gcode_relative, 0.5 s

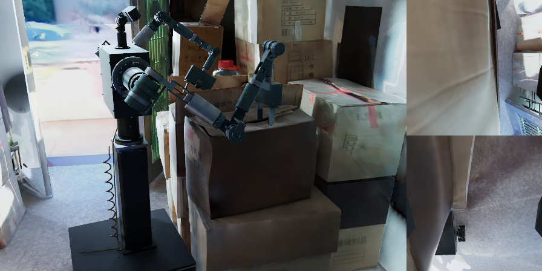R 474 -425 1018, 1 -2 -100, 0 -100 2, 80. L 390 220 968, -56 -7 -82, -80 27 53, 80. Camera -295 -1652 1468, 35 87 -34, 93 -38 0

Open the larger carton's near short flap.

T2 G91 G1 X-69.9 Y14.0 Z59.9
